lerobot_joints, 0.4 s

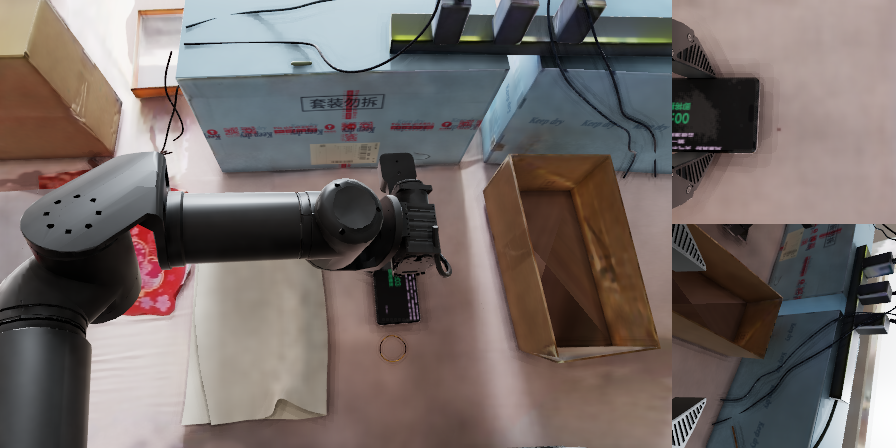R joints 25 -21 -75 -154 1 75 96, 266 -448 276, 75 31 -58, 38 -93 -1, 108. L joints -79 15 -102 -96 160 3 78, 364 -69 14, 0 3 -100, 0 -100 -3, 68. Camera 156 38 762, 36 -2 -93, -5 -100 0
{"right_j1.pos": 25.3, "right_j2.pos": -20.5, "right_j3.pos": -75.5, "right_j4.pos": -154.1, "right_j5.pos": 0.6, "right_j6.pos": 74.7, "right_j7.pos": 95.9, "right_grip.pos": 100, "left_j1.pos": -78.6, "left_j2.pos": 15.0, "left_j3.pos": -102.3, "left_j4.pos": -95.8, "left_j5.pos": 159.6, "left_j6.pos": 3.1, "left_j7.pos": 77.5, "left_grip.pos": 63}

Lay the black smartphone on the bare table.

{"right_j1.pos": 25.3, "right_j2.pos": -20.5, "right_j3.pos": -75.5, "right_j4.pos": -154.1, "right_j5.pos": 0.6, "right_j6.pos": 74.7, "right_j7.pos": 95.9, "right_grip.pos": 100, "left_j1.pos": -78.7, "left_j2.pos": 14.7, "left_j3.pos": -103.0, "left_j4.pos": -95.2, "left_j5.pos": 159.7, "left_j6.pos": 3.6, "left_j7.pos": 77.0, "left_grip.pos": 75}
